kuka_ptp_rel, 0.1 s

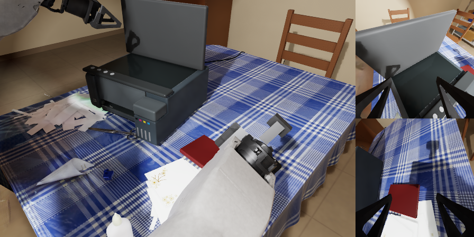R joints -8 -41 16 91 -74 -37 -7, 659 -317 95, 72 37 -59, 8 -88 -47, 89. L joints 15 33 -10 -111 40 54 -1, 666 223 302, 82 -33 -46, -37 -93 1, 89. Camera 225 -521 504, 57 59 -57, 72 -70 0

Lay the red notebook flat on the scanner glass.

R: PTP_REL {A1 -0.17, A2 -0.26, A3 0.14, A4 -0.05, A5 -0.20, A6 -0.06, A7 -0.01}
L: PTP_REL {A1 2.88, A2 1.44, A3 -4.99, A4 -0.13, A5 5.09, A6 0.01, A7 -3.74}
L: GRIP(89.4)
